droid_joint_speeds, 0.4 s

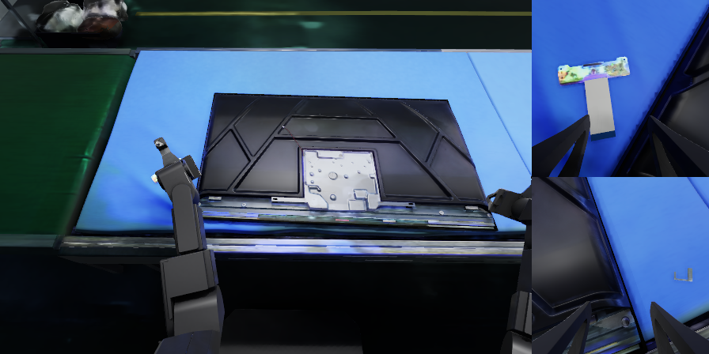R joints -13 33 -20 -73 -27 5 60, 448 -565 107, 57 -20 -80, -36 -93 -2, 57. L joints 25 -6 12 78 0 18 -67, 537 363 106, 53 24 -81, 50 -86 7, 58. Camera 141 98 806, 48 1 -88, 1 -100 0

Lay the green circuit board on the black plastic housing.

[-0.30, 0.20, 0.08, 0.60, 0.01, 0.12, -0.01, 0.43, 0.25, -0.05, 0.04, -0.42, -0.07, 0.12, -0.06, 0.42]
